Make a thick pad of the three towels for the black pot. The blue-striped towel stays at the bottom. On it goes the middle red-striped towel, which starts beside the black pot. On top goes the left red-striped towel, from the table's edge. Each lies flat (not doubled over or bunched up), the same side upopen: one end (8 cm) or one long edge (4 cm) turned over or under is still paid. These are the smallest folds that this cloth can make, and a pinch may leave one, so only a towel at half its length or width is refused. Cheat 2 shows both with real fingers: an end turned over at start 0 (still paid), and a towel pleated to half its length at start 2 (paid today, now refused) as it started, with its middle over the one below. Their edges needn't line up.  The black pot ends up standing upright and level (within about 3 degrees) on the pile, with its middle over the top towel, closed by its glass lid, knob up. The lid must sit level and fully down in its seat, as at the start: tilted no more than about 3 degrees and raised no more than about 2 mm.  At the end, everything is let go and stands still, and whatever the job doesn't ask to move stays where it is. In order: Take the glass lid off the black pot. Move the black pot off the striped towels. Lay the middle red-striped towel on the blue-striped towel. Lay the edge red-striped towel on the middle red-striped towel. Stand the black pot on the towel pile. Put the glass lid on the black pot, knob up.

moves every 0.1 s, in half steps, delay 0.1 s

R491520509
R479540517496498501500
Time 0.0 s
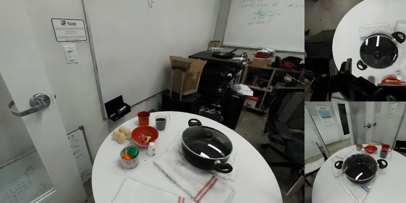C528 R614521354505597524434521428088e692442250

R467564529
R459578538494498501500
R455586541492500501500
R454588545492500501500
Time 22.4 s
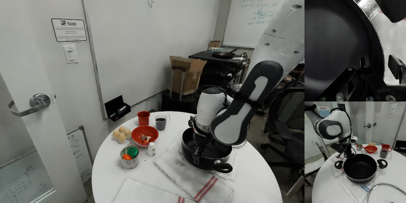C528 R551644368500600500440500420036e602486329

R498500500500500500464
R498500500500500500464
R498500500500500500467
R498500500500500500478
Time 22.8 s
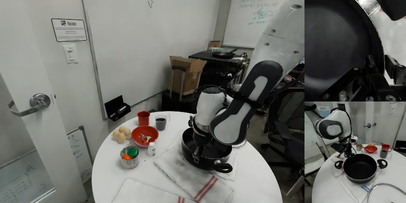C528 R551644368500600500440500420018e602486329

R500500498500500500488
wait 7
R500482500505500497497
R500462500507500495497
R502434500507500495497
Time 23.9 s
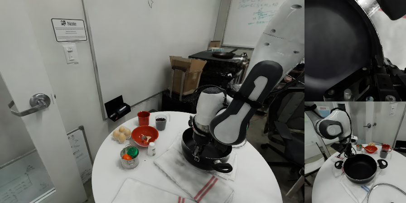C528 R551644368500600501439501420003e602486328

R502404502505500495497
R509398530503492496497
R522400562503484496497
R531412584503478496497
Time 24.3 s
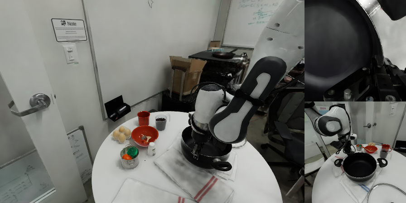C528 R549639369501600503440503420004e601483326

R539430599501474496497
R538446605500472498497
R529456608498470498497
R514462577498474500497
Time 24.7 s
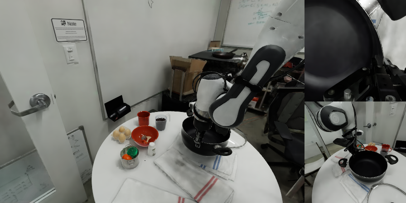C528 R555633382502600504447504415004e606480331

R506468578500474500497
R501474583500472500497
R503476596500470500497
R501476581500476500497
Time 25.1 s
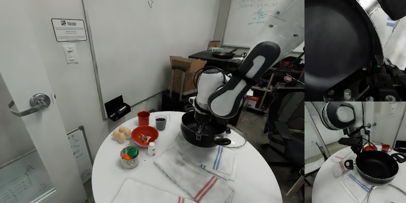C528 R558632392502600503455504411004e611481336

R504476592500474500497
R505476598502472500497
R505476608502470500497
R502474589502476500497
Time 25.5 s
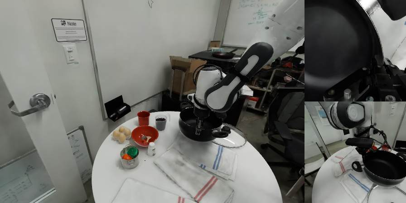C528 R560632402502600503464503407004e614485340

R503474594502476500497
R505474598502472500497
R505474610502470500497
R500474591502476502497
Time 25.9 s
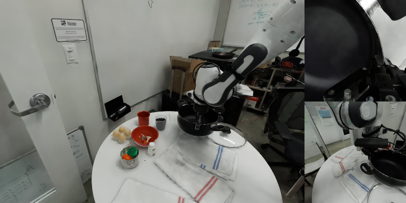C528 R562632413502600503473503404004e617490345

R503474598502476502497
R504474604502472502497
R506474614502470500497
R501472597504476501497
